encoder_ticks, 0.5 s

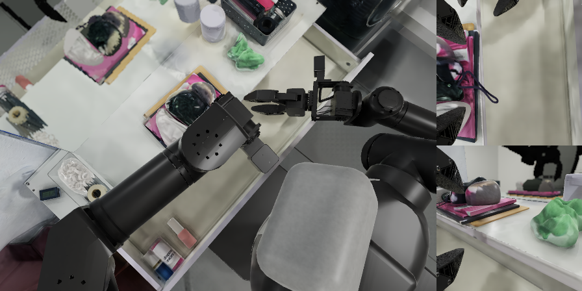R joints 56 -38 -28 -143 -131 19 -15, 334 -206 24, 77 53 -36, -29 -21 -93, 83. L joints 73 165 81 -114 -1 6 -81, 341 -83 67, 18 -2 -98, 8 100 -1, 92. Camera 227 43 792, 11 -13 -99, -75 -66 0
2681,1620,1729,420,558,2268,1875,83,2879,3924,2967,747,2031,2121,1126,92

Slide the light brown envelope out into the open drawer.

2623,1596,1788,473,575,2259,1897,70,2879,3924,2967,747,2031,2121,1126,92
